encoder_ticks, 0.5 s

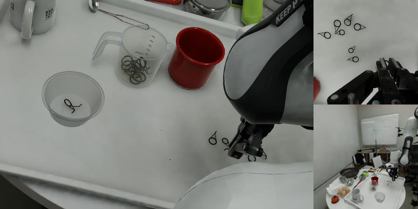R joints -23 19 10 -154 -25 173 -72, 389 -50 85, 0 0 -100, -100 10 0, 11. Camera -93 177 705, 64 -11 -76, 14 -95 26
1785,2261,2159,294,1762,4012,1227,11

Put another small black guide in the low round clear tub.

2006,2242,2175,323,1838,3963,1546,0
